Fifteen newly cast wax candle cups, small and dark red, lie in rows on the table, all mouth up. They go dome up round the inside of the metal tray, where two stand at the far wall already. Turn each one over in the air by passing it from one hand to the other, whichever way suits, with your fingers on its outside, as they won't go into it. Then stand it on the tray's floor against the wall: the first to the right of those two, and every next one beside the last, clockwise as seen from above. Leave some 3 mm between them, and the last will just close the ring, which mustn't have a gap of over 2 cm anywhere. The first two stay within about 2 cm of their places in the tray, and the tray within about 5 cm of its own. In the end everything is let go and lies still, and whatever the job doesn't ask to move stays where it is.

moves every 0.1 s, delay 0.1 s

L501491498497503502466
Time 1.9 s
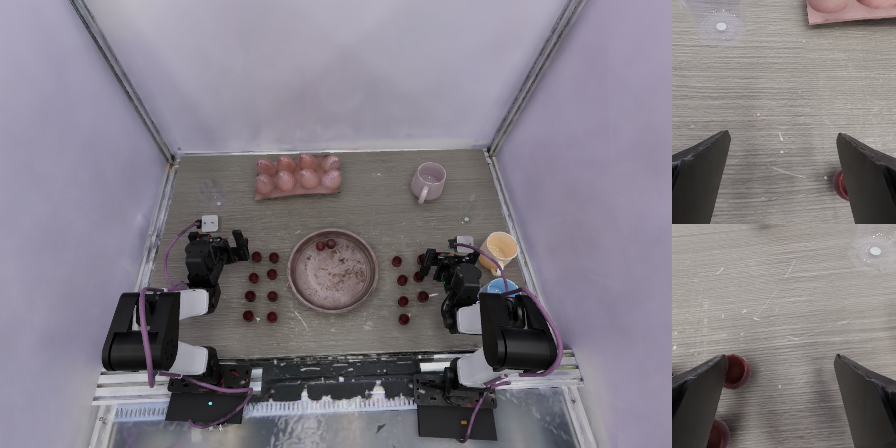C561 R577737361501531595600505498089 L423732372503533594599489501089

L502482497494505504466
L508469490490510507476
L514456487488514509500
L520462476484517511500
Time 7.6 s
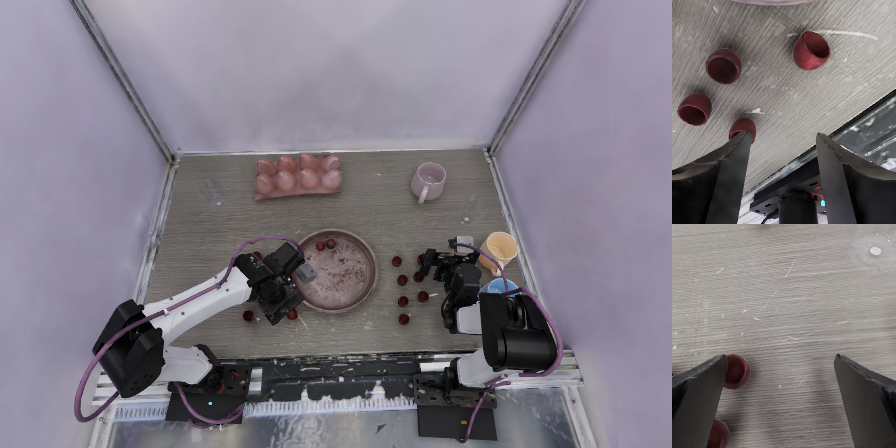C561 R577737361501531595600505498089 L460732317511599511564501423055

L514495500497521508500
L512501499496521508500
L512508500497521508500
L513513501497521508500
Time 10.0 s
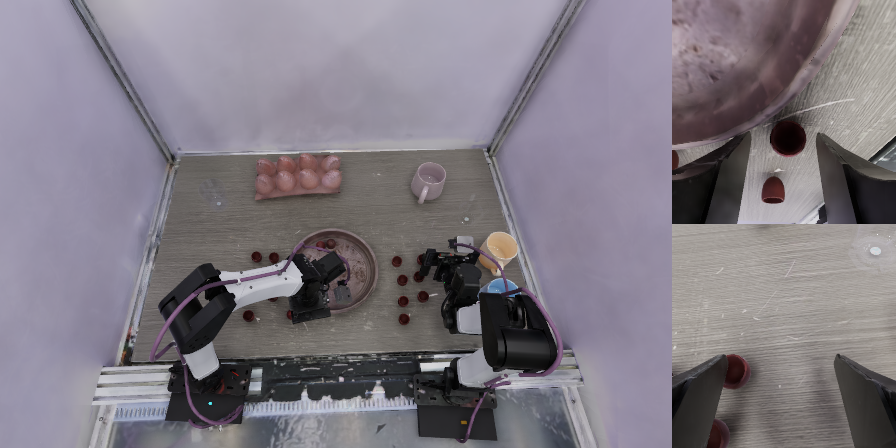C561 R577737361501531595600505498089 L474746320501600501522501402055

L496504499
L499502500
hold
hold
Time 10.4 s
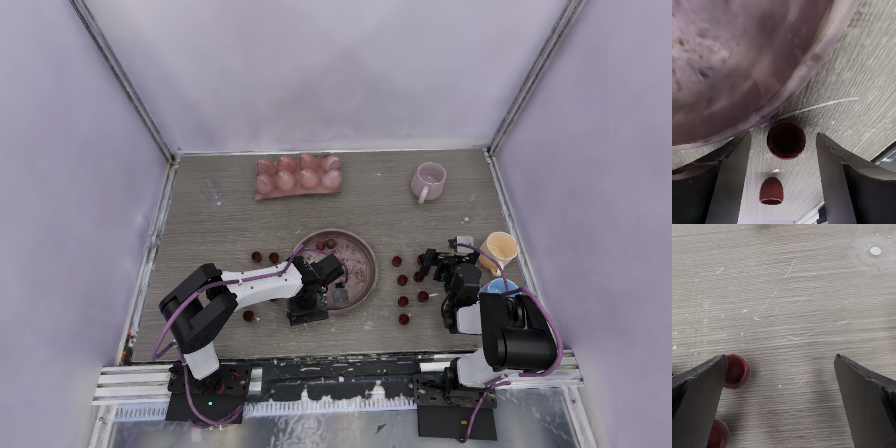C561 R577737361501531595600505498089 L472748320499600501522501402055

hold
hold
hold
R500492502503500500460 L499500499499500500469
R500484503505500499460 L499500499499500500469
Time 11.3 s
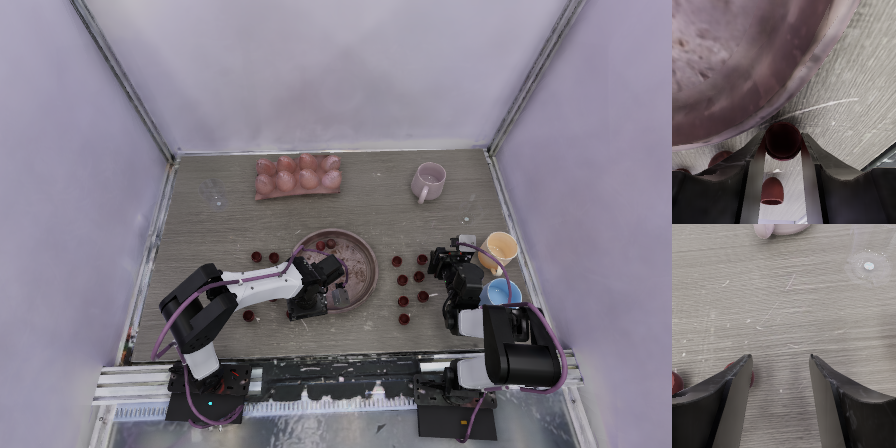C561 R577730361501526596600506498048 L472748320499600501521501402030

R478480490497497514500 L500479500498496500505
R473484489495496516500 L502473502497492499500
R471485489495495517500 L508467506496484497500
R470483489495496517500 L511465507494478496500
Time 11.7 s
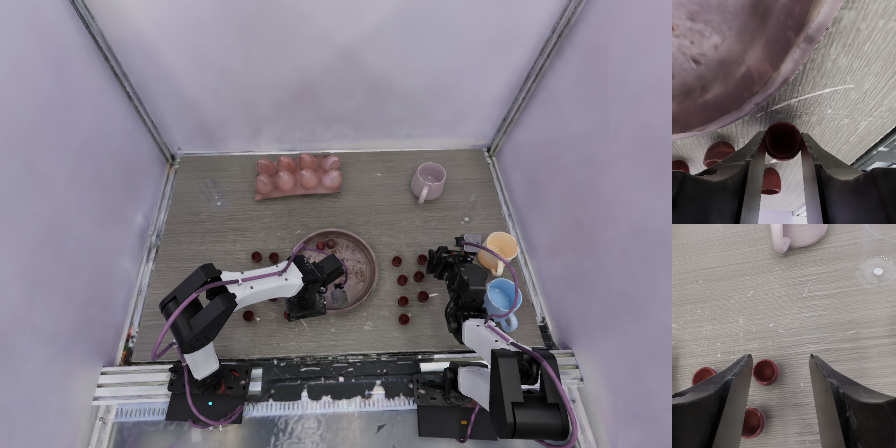C561 R572723357497526596599516499048 L471745319497600499523500403030

R471481489496496517500 L510465508492473496500
R470481488496496517500 L508468506490471497500
R471482488496497518500 L508471503489470498500
R471482488496497518500 L508473501488470498500
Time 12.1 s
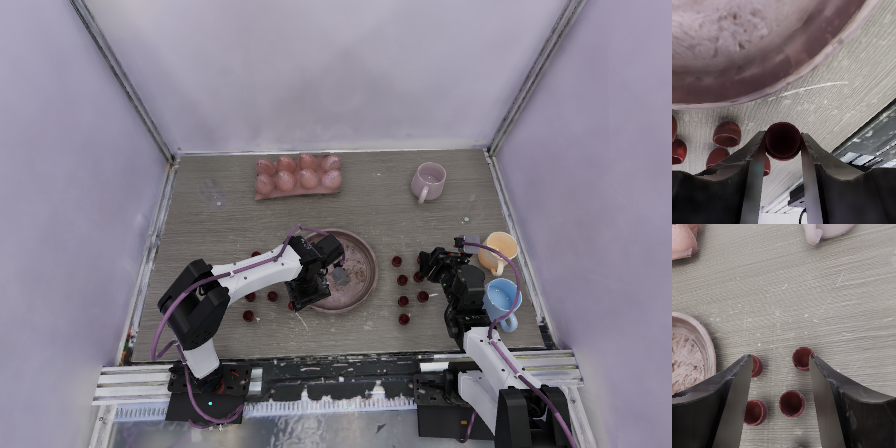C561 R564719353489528595596529503048 L475737323502600495544495410030

R471481488497497517500 L509473502488470498500
R472480488497498517500 L510472503488469497500
R472479488498498517500 L511472505488469497500
R473478489498499517500 L512472505487469497500
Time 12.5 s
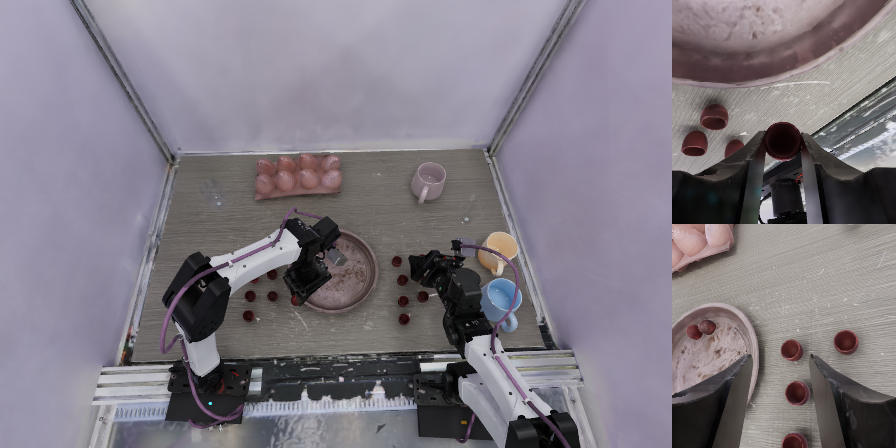C561 R555715348480529593590543506048 L477731325506599487566487426030

R474478489498500517500 L513471505487469497500
R475477489498500517500 L514471505487470497500
R475476490498501516500 L514471504487470497500
R476476490498501516500 L514471505488469497500
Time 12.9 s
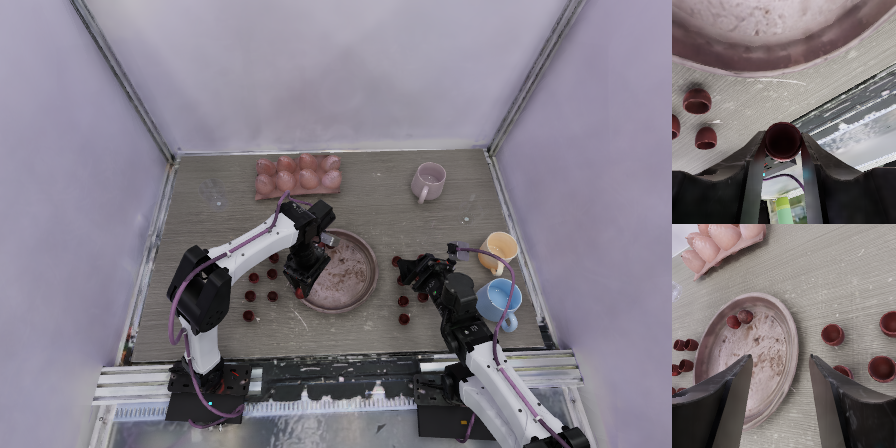C561 R546711344472528592583555508048 L479725329512597481583479448030

R476476491498501516500 L514471505488469497500
R476477491498501517500 L514471506487469497500
R476477491498501517500 L516471507487469497500
R475476491499501517500 L516471508487469497500
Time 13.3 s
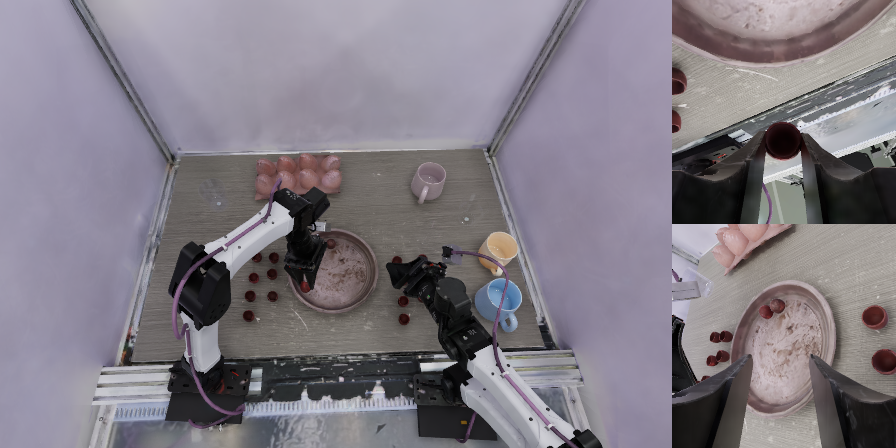C561 R538708339465528590575566509048 L483719331520595477593474475030

R475474492499502517500 L517471507487469497500
R476473493500502517500 L517470507488469497500
R476472494500502518500 L517470508488469496500
R476473494500503518500 L518470509488469496500
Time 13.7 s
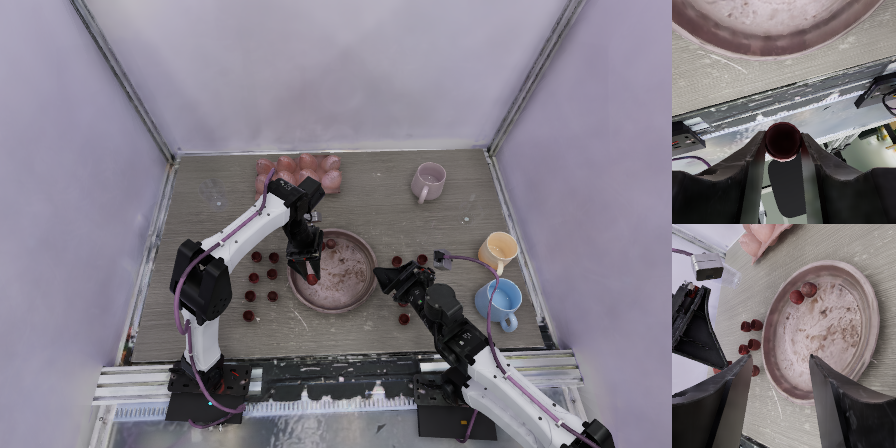C561 R529705334459526587565575508048 L486714334528593475596472503030

R474472496500503518500 L518470509488468496500
R473469497501502519500 L519469510488468496500
R474466500502503520500 L520470509488469496500
R476466501503503520500 L519469509490471495500
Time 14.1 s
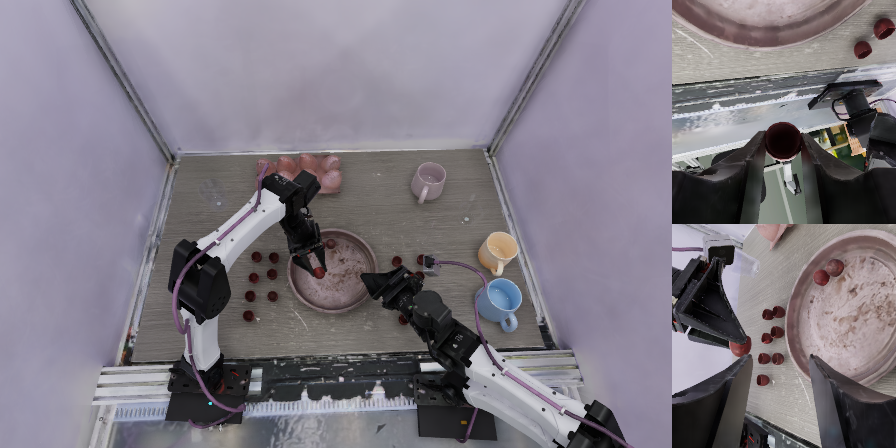C561 R520704330454525585557582506048 L490709336535590475591473532030

R480467503503503518500 L517471508493476495500
R483468505503503517500 L515472506494478494500
R485469506503503516500 L514472506496480494500
R486471505504502515500 L513471505497482493500
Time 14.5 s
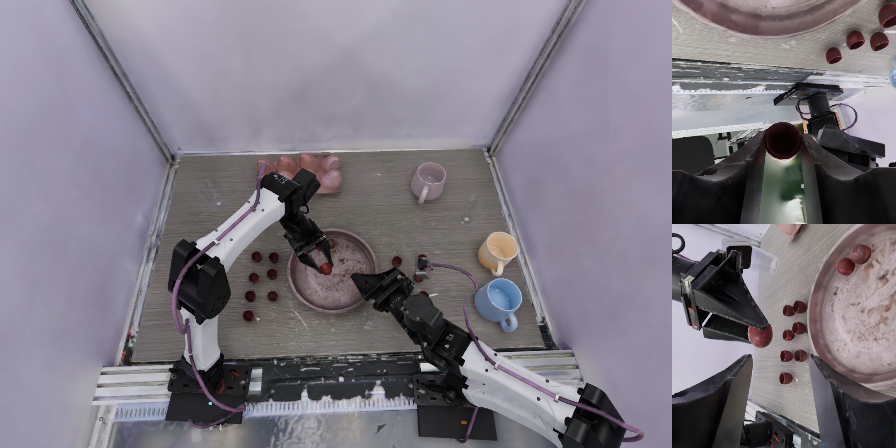C561 R514702329452522585547588504048 L494707337539588474582479553030

R486473504504502513500 L510472502498484494500
R490474505504502511500 L508475500499488494500
R491476506503502511500 L507478498499489494500
R491477507503501511500 L507480498498489494500
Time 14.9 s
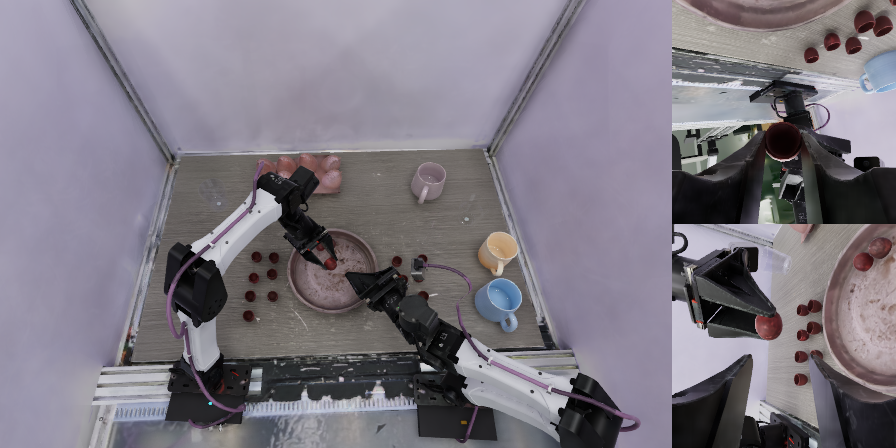C561 R511700329450519585542591504048 L496704339544587478574479564030

R489477507503501511500 L508480497498488494500
R490478507503501510500 L507479498499490494500
R492477505503501509500 L506480498500493495500
R494477504504501509500 L506480498501496495500
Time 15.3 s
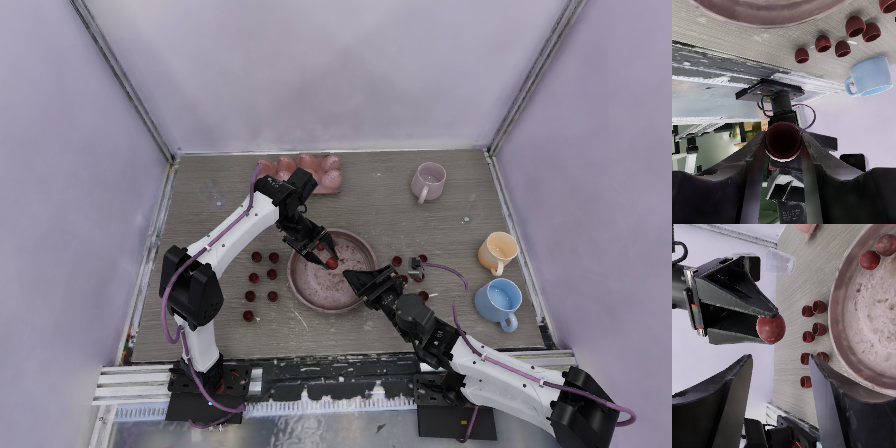C561 R509701330450518585538592503048 L497704339546587480567481571030

R495476503504500508500 L505482497501497495500
R496478503504500507500 L504482497502498495500
R496481502503500506500 L504482498502498495500
R496482502503500505500 L503484498502499495500
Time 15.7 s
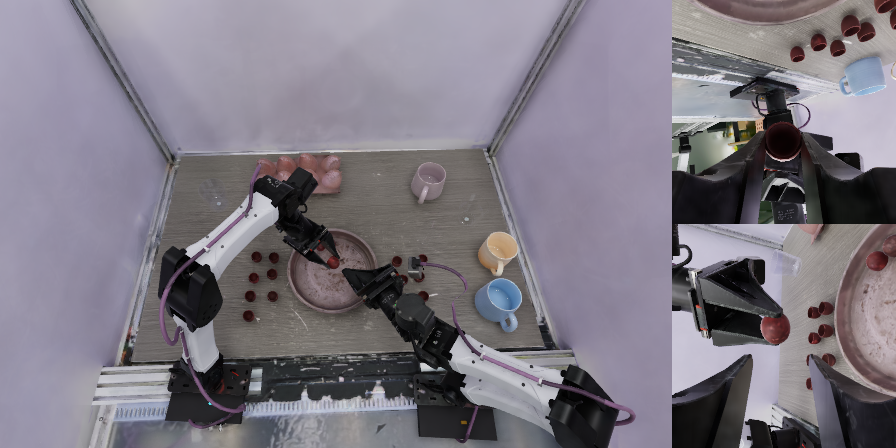C561 R509699331450516585536593504048 L497703339547586481565481573030

R497483502502500505500 L502489498501500496500
R497488501502500503500 L502495499
R498494500
hold
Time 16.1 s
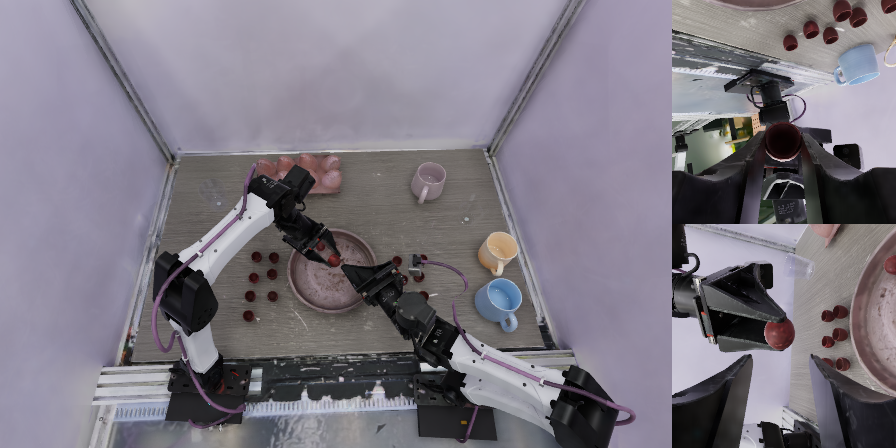C561 R508695331449512585532595506048 L498699338550585482564477573030

L500502501
R500502500 L500502501
R501502500 L500502501
L500502501
L500502501
L500502501
L500502501
L500502501
R499502504502499502500 L500502501
R498502507504498505500 L500502501
R496503509504498505500
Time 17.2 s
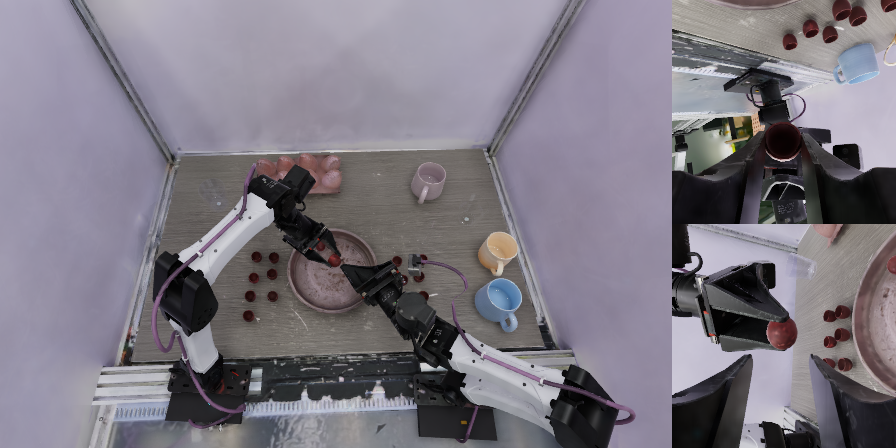C561 R507694332449511585531595507048 L498698338551584482564477573030

R496505507503498503500
R497505505
R497505504
R497506504
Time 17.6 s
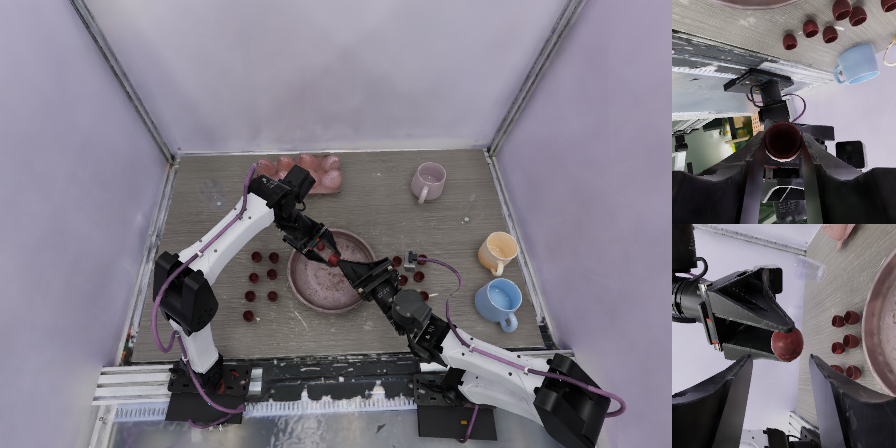C561 R505694334449507586527596509048 L498699338551584482564477573030

R497506505
R497504505
R497501505
R498499505
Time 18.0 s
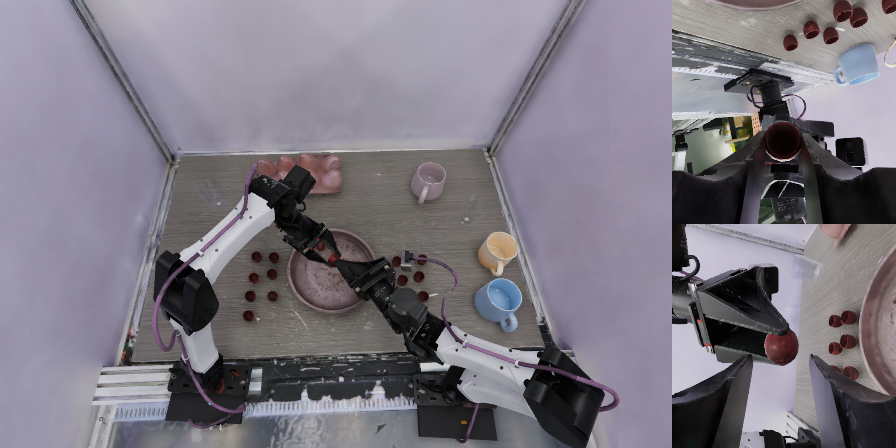C561 R504696335448508585528596508048 L498699338550584482564477573030

R498497505
R497496506
R497495506
R496495506
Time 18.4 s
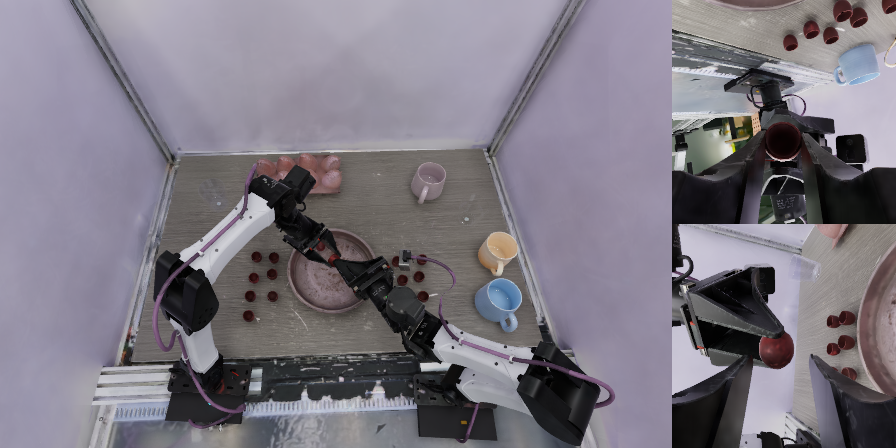C561 R503697336449509585529595508048 L498699338550584482564477573030

R497495505
R498495505
R500496503
R500496503
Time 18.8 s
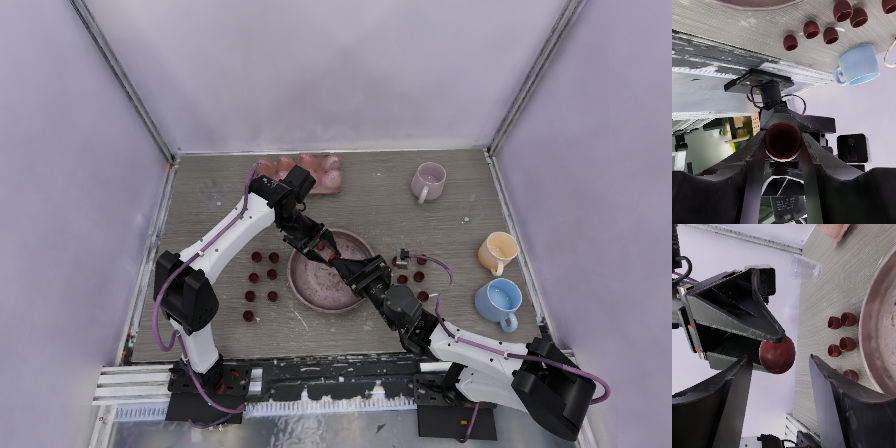C561 R502697337448508585528596508048 L498699338550584482564477573030

R500496502
R500496502
R501497502
R500498501
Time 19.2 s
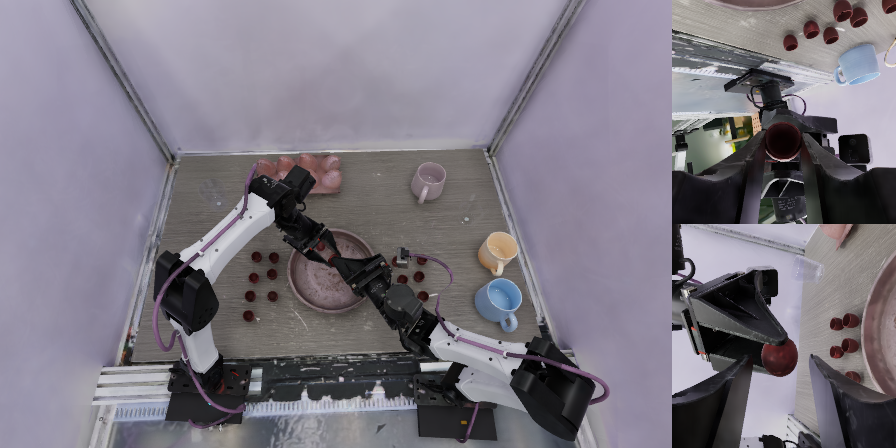C561 R502697338448507585527596509048 L498699338550584482564477573030

hold
hold
hold
hold
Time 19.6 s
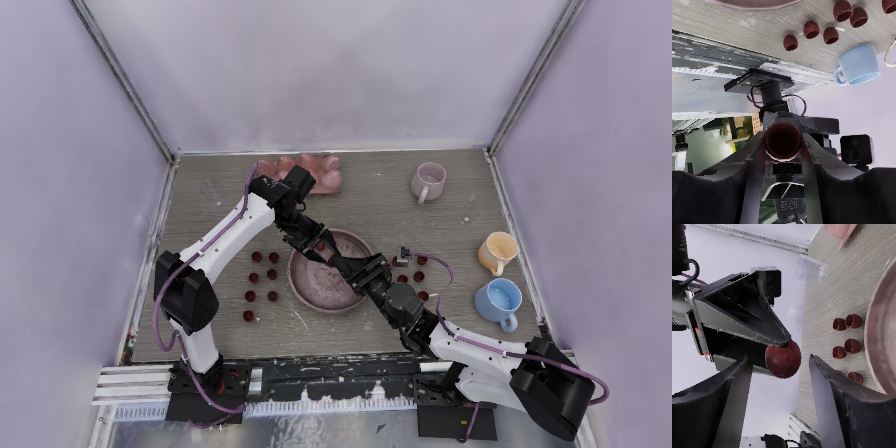C561 R502696338447506585527596509048 L498699338550584482564477573030

hold
R500501500500501499474
R500500500500501500474
R500500500500501500482
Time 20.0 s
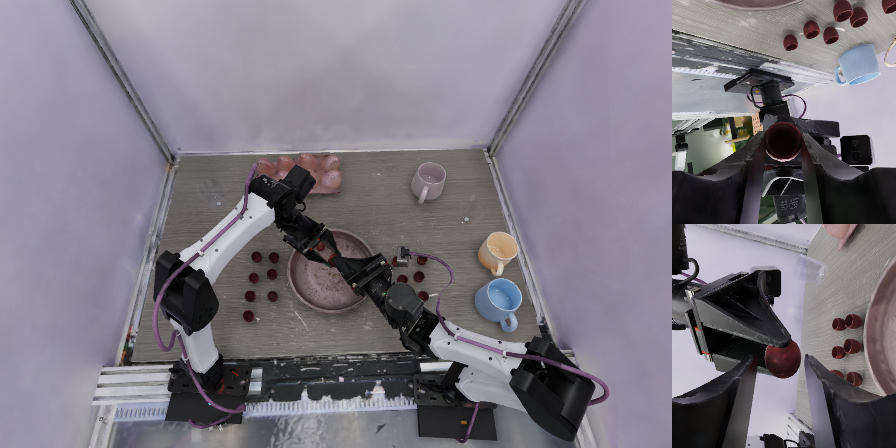C561 R502697338447507585527596510034 L498699338551584482564477573030

R500498500500500501495
R500498499500500501495
R500498499500500501495
R500498499500500501505
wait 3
L499500500500500500527
R502498499 L499500501500500500527
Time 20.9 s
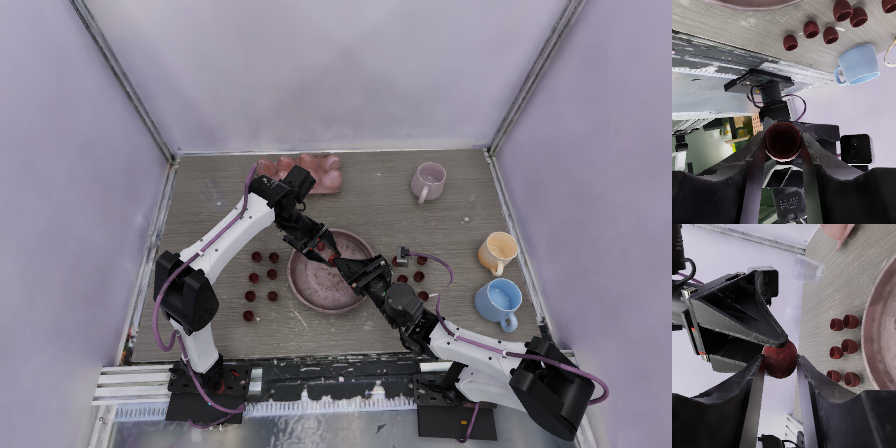C561 R502697338448507585528596509028 L498699338551584482564477573032

R506498496500498498500 L495501504502502501521
R510499493501496496500 L491503506503505501500
R516505495501491489500 L484505508506511502500
R521518499500486481500 L477509508508516503500
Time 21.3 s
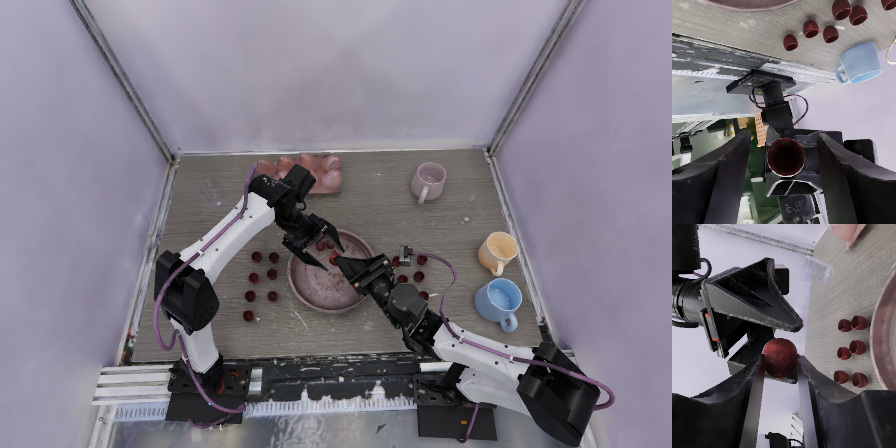C561 R503692337446503584525596513028 L498699339551584483566475571056

R520533504498482474500 L471511506509520504500
R514540504497478471500 L469512503510523504500
R505539504497475471500 L469512499510525504500
R501537504498474471500 L468513498511525505500
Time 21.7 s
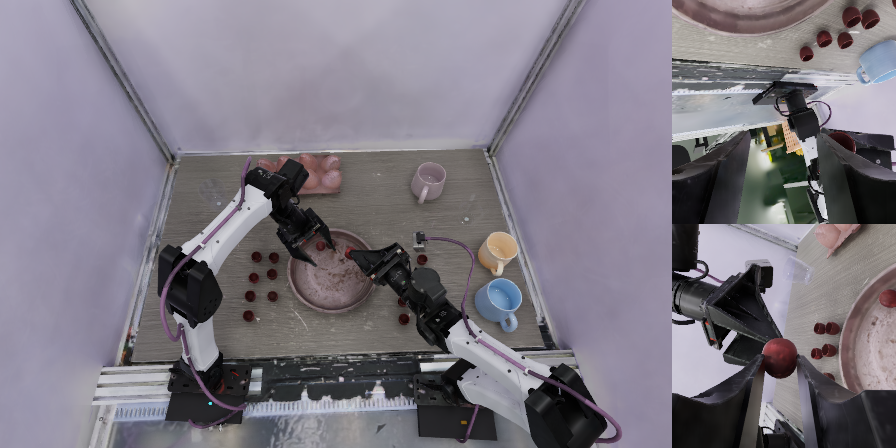C561 R512694342441510580539590518028 L491701342546587482577470556056

R499539505498473472500 L468513497511525505500
R500539506498474472500 L468514497511525505500
R500538507499474473500 L468515496511525505500
R500537507499475474500 L467516495510525505500
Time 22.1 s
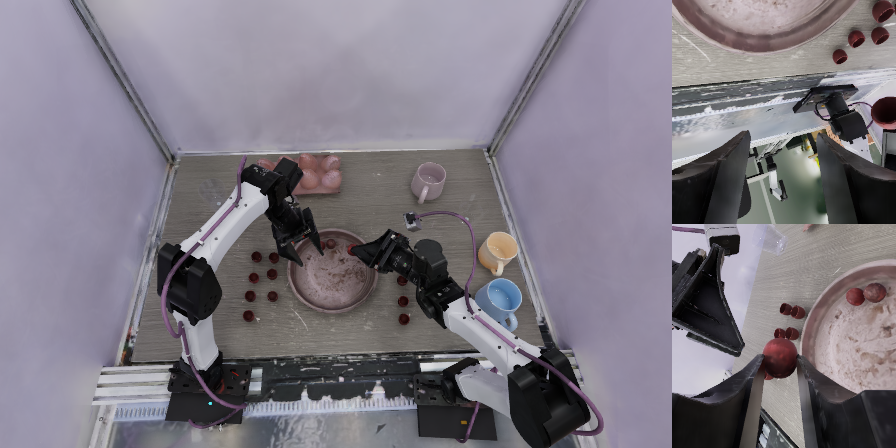C561 R513701348430525567555579528028 L484704342540590483588467533056

R500536507499475474500 L467518493510525505500
R500537507498476475500 L466519491509525505500
R500537507498476475500 L467518490510525505500
R501538506498477475500 L468514492513525504500
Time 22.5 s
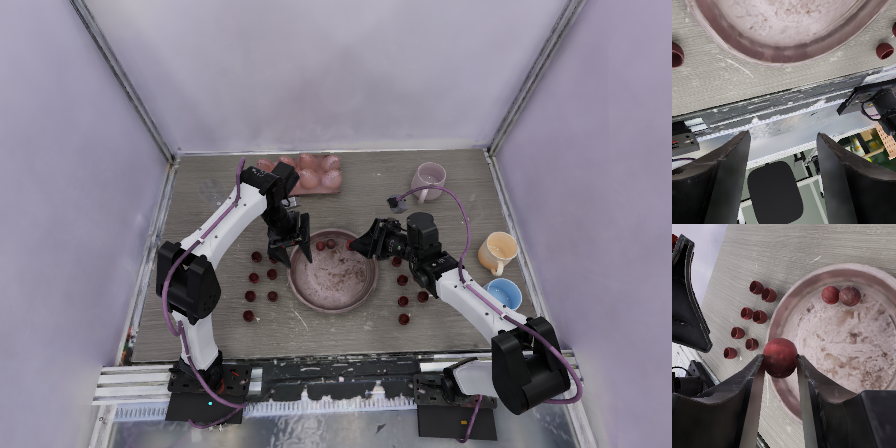C561 R512706355426539554564564543028 L477710341533593482594468509056

R501539505497477474500 L470512493514525503500
R502538505497478474500 L471511494515525502500
R501538504496478475500 L472513495515525502500
R500539502496477475500 L473516494515525502500
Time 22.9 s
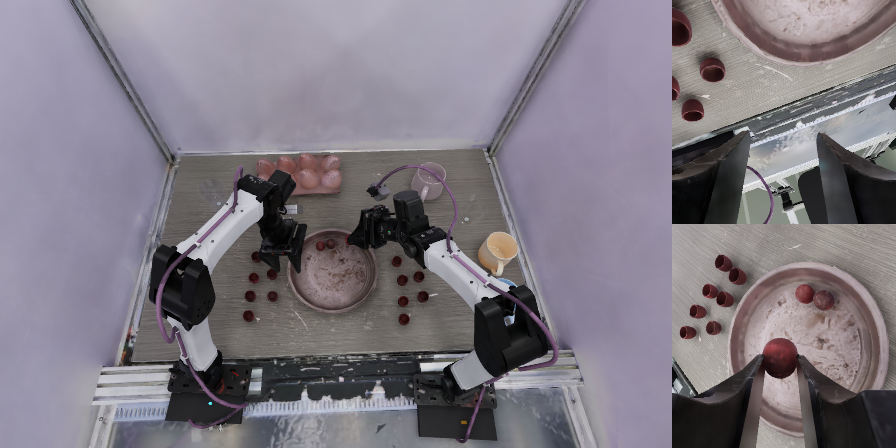C561 R511712363427553543568547557028 L470715339526595484594471483056

R499540501495478474500 L475518494515525502500
R498540499495478473500 L477518495515525502500
R497540497495478473500 L480519495515525502500
R499539497495478473500 L482520495515524502500
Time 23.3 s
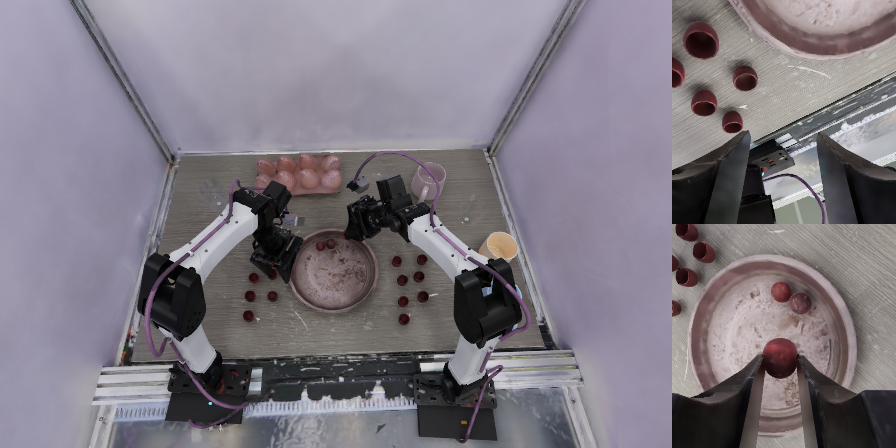C561 R508718370433567532564531570028 L463720336522597489588476459056

R501540497495479472500 L485522495515524502500
R501540497495479472500 L488523494515525502500
R502540494495480472500 L492523496515525502500
R503538492494481474500 L494521497514523502500
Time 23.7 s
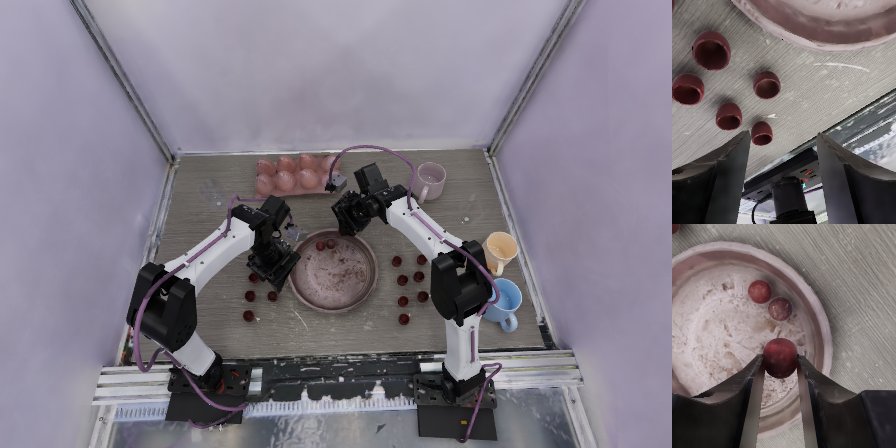C561 R504724375444579524556515582028 L458727333518598495577483438056

R507533488493485478500 L496516500512518501500
R509529487493486479500 L497513501512516501500
R510527486493488480500 L498511501511515501500
R508524486494488482500 L498511499510514501500
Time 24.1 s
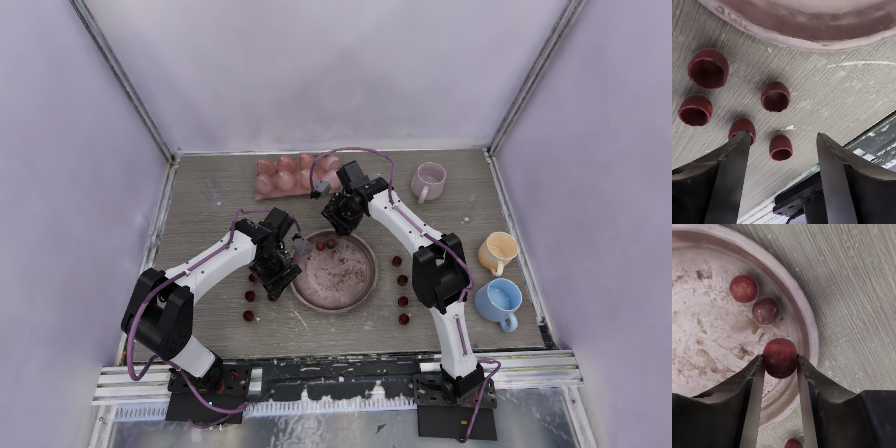C561 R502730378456588519546504589028 L458733332516599501564490424056

R507525484493489483500 L498509499508512501500
R508525482492489484500 L497509500508511501500
R509524484493490484500 L497509500508510501500
R509524484493490484500 L498509499508511501500
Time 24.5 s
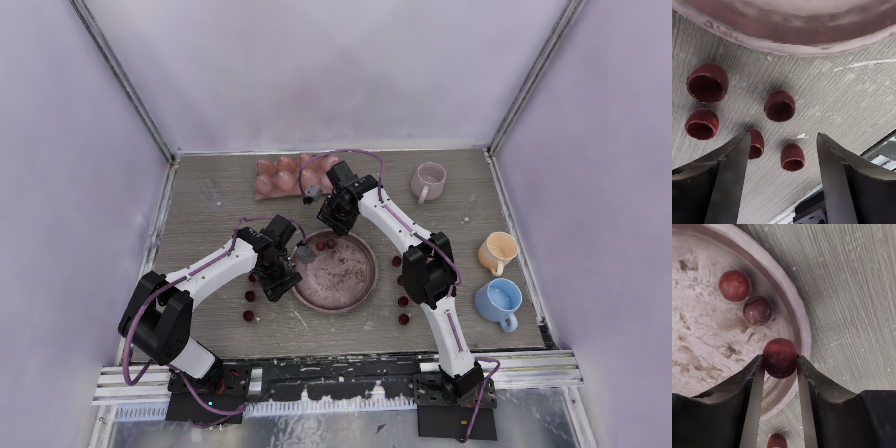C561 R501733379464592517538498592028 L458736332516599505555495417056

R509522483492492486500 L498507499506509501500
R509519482492494489500 L498503499505506500500
R509516482492496492500 L497501500504503500500
R510514482492497493500 L497501498
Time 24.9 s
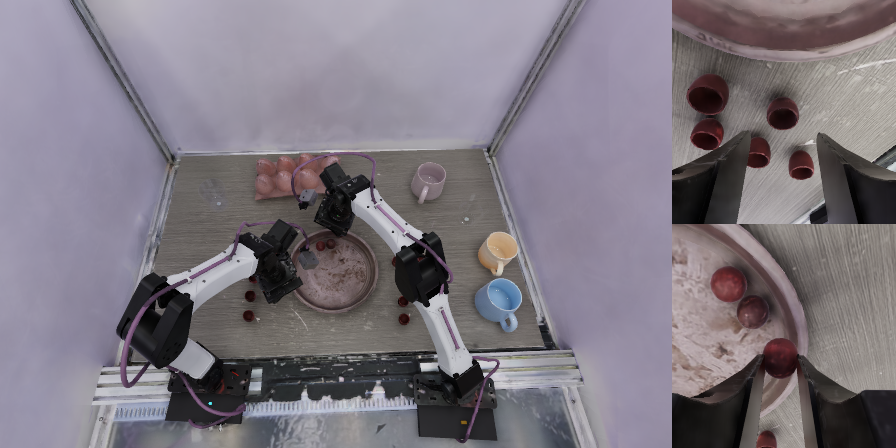C561 R501735380470594516533494594028 L458738332516598508548499412056

R509513482492497494500 L497501497
R509513482492497494500 L496501496
R507513483492498495500 L497500496
R505512486494498496500 L499500499
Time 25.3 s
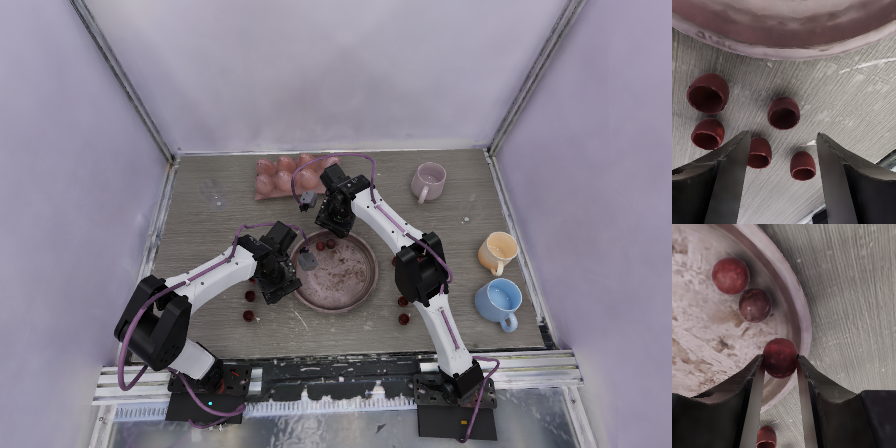C561 R503736378472595514531495595028 L457738332516598509547501412056

R503510490495499497500 L500500500
R502506494497500498500
R502504497
hold
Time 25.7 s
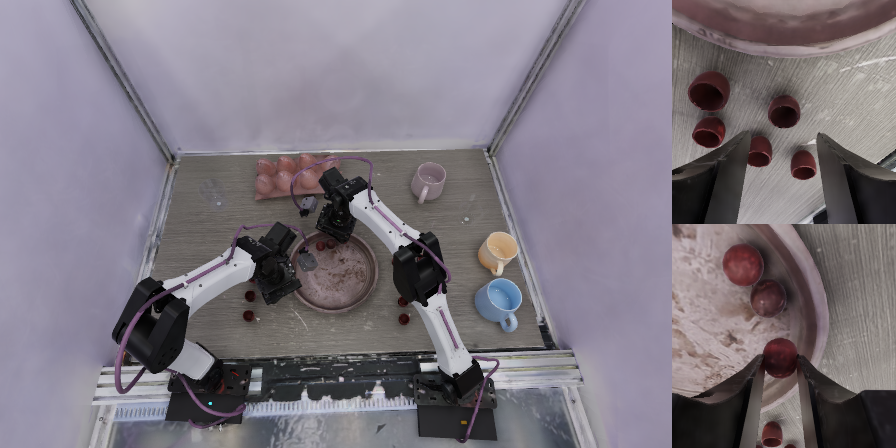C561 R504738375475597509530499596028 L457738332516598510547502412056

hold
hold
R499504502499500503500 L500507500
R497510502498499506500 L499513500
R497514502498499506500 L499517500
